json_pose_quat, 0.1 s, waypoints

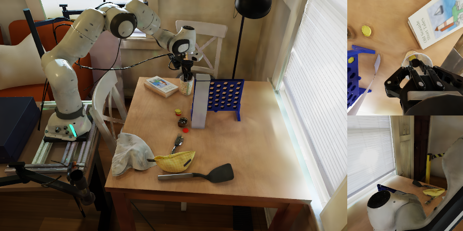R 584 390 87, 0 0 -100, -26 96 0, 31. Camera 457 -1002 1009, 2 76 -65, 100 -4 0
{"arm": {"position": [0.584, 0.390, 0.087], "rotation": [0.002, 0.133, -0.991, 0.001], "gripper": 0.031}}

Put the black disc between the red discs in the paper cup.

{"arm": {"position": [0.585, 0.388, 0.086], "rotation": [0.002, 0.129, -0.992, 0.002], "gripper": 0.012}}
